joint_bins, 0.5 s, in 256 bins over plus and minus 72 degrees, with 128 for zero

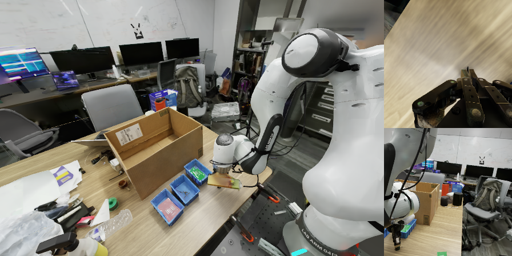R joints -39 34 28 -146 -82 163 116, 375 34 14, 0 0 -100, 76 65 1, 3. Camera 99 395 738, 65 -47 -59, -62 -79 -5

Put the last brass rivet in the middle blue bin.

121 104 141 115 137 131 118 0
